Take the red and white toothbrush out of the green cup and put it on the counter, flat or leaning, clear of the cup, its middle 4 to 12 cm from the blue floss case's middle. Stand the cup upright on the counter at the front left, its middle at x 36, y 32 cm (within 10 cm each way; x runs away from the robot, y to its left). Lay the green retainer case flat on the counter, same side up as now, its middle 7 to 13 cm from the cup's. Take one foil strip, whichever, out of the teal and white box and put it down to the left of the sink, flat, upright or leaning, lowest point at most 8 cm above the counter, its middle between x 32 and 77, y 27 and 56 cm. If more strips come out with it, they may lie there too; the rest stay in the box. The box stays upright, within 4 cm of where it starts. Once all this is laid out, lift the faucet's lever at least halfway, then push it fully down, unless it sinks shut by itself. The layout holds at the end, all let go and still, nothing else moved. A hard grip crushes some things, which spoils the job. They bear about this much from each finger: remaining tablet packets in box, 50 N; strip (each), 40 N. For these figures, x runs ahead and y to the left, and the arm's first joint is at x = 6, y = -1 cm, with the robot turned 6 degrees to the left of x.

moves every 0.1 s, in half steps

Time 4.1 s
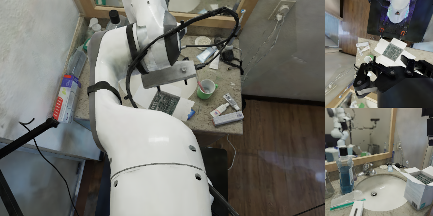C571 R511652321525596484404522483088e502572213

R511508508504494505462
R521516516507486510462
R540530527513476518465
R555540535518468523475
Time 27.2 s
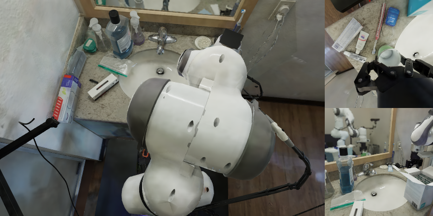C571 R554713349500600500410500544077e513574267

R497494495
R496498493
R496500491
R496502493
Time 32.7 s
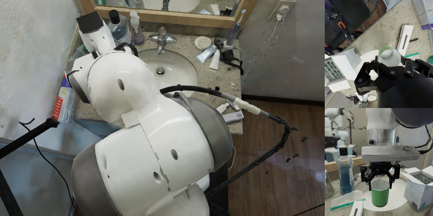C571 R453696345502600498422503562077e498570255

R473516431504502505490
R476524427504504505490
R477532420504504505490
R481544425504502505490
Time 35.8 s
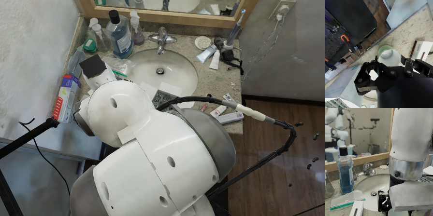C571 R451712324500600500424500565077e498569250

hold
hold
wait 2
R501498497500500500514
R501498497500500500511
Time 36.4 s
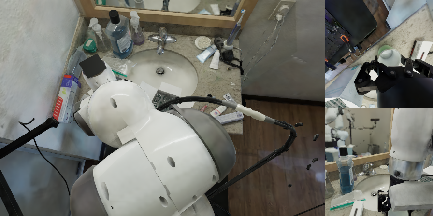C571 R451712324500600500424500565081e498569250

R501498497500498500511
hold
R503500496
R503502496
R503502496
R503502496
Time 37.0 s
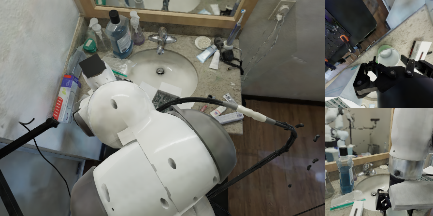C571 R451712324499600501424499564088e498569250

R503502496
R503502496
R503502496
R503476496
R502452499
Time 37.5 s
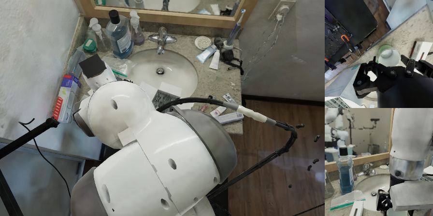C571 R451711324500600500423500564088e499569249

R493416512503502501500
R483388528508502503500
R468402553516502506500
R458430569524502508500
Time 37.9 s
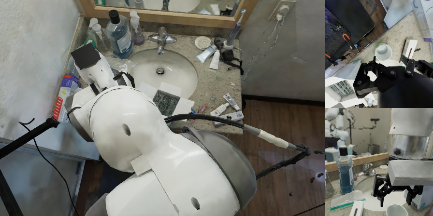C571 R449698328497600505423495564088e503568242

R452462579526502507500
R463488565520502504500
R458500574522504505460
R451506586525504506460
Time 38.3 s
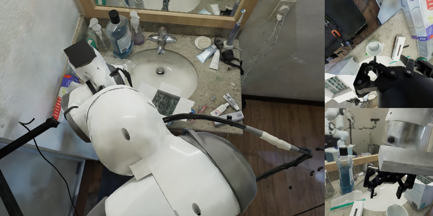C571 R444693336494599515423486562080e502568242

R442506600529504508460
R453508581521504507460
R449510583521504507460
R444508590524504508460
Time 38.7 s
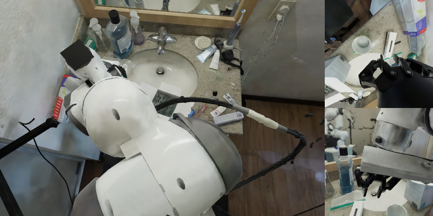C571 R439693346491596527423476560039e499569247

R436508598528504511460
R445510578520504510467
R443516579520504510477
R439516585521502512487
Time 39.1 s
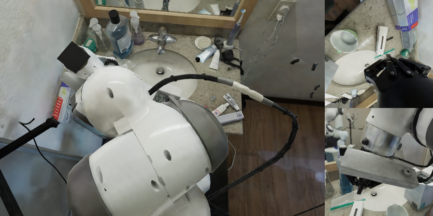C571 R433692356489592538425467557001e496570255

R434516597524502513500
R445518578517502512500
R446524582514502511500
R441526584517502512500
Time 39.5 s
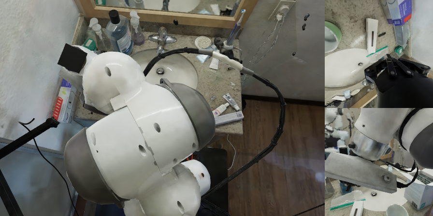C571 R428692367486587547426460554000e492573263

R437526586517500512500
R436536592517500512500
R433542595514500511500
R437544586512498510500
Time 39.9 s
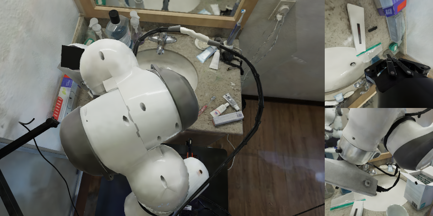C571 R423694379485582555428453550000e487577272

R437548589512498510500
R437552589512496510500
R442550582509496509500
R444552576508496507500
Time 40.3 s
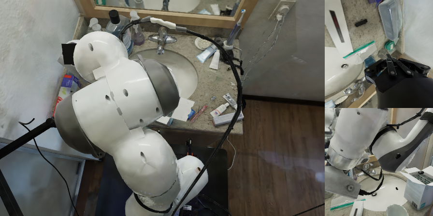C571 R419698391483579559429449548000e481583280

R447550570506496508500
R451546559506496508500
R454544551505496506500
R459540540505496506500
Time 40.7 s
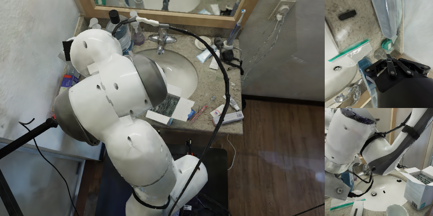C571 R415701400482577562430446547000e476589286

R461536530503494505500
R465534524503494505500
R468532520503494505500
R470530517503494505500
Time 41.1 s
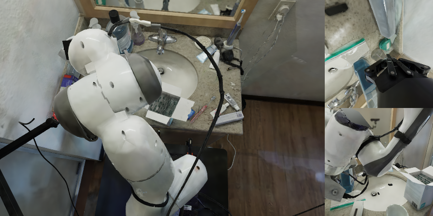C571 R414702404482575563430445546000e473593289

R470532517501494506500
R469532515500496504500
R471532510500496504500
R474530506500496504500
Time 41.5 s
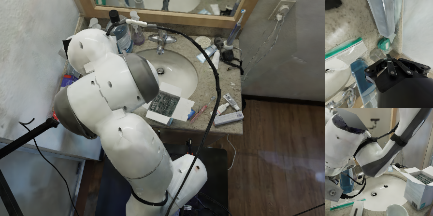C571 R412703407482574564430444545000e472595290

R478528500498496505500
R479528497498496505500
R480526496498496505500
R480526496498496505500
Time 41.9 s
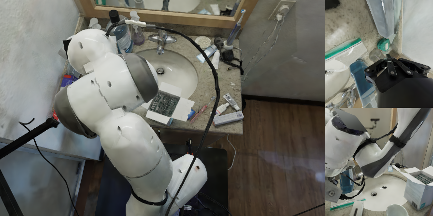C571 R412704407481574564430444545000e472596291

R483524497
R488518497
R491508500
R496500500
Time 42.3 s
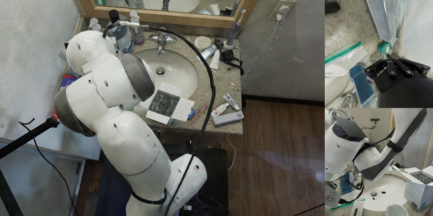C571 R409707406479575563431443544000e470598292

R500494500
R502494499
R504496498
R504498498
R503498496
R503498496
R503498496
R503498496
R503498496
R503498496
R503498496
R503498496
R503498496
R503498496
R503500496
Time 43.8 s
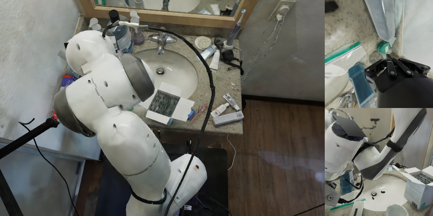C571 R409706407478574564431443544000e470598292

R503500496
hold
hold
hold
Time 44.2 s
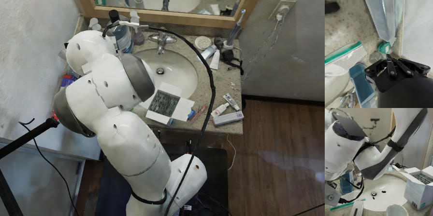C571 R410706406479574563431443544000e470598292

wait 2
R495506512498504505500
R487510524496508511500
R478518542494514521500
R470524557493518526500
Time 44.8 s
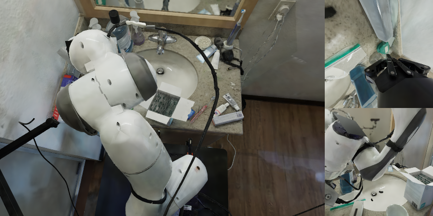C571 R409706408477575562437440549000e471599293

R461534570493520530500
R455540577493520532500
R456542579493520532500
R455540576495518531500
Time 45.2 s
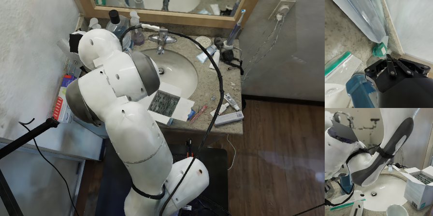C571 R405710415473574562452434558000e473605299

R463532560496512524500
R468528549498508519500
R471526541499506516500
R476526534501504511500
